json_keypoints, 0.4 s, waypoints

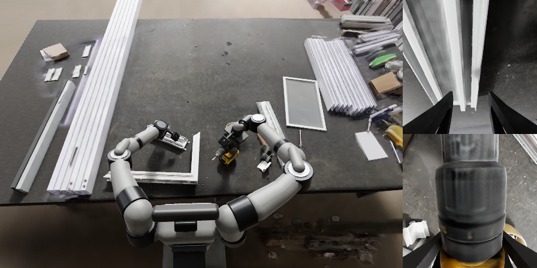R 410 -220 206, -10 11 -99, 76 66 0, 49. L 556 180 65, 15 31 -94, -90 43 0, 38. Camera -131 -32 1194, 52 -3 -85, -4 -100 1
{"right": {"points": [421.6, -233.0, 324.5, 383.7, -243.0, 205.9, 436.1, -197.6, 205.6]}, "left": {"points": [538.2, 143.7, 178.1, 529.4, 192.8, 65.2, 581.9, 167.9, 65.2]}}

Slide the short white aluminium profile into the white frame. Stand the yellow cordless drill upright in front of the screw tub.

{"right": {"points": [445.7, -236.8, 320.7, 422.6, -239.3, 202.2, 436.0, -216.8, 202.0]}, "left": {"points": [538.9, 143.3, 178.7, 529.9, 193.1, 65.9, 584.4, 167.3, 66.2]}}
